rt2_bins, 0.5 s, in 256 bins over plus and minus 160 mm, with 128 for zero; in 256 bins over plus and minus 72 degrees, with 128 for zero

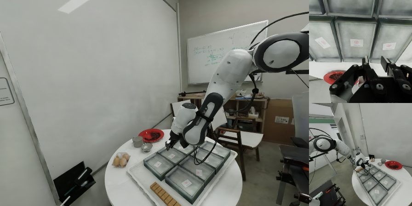R 742 -57 142, 43 -9 -90, 24 97 1, 35. Camera 400 572 628, 55 -80 -24, -83 -55 -9

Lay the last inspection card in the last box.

0 129 135 161 128 128 128 0
